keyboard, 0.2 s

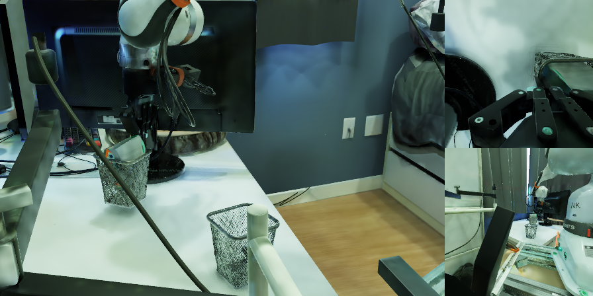R -179 377 988, -6 99 -10, -35 -12 -93, 4. Camera 514, 0 36 93, 100 0 0

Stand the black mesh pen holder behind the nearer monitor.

> d1 f13 w3 x4
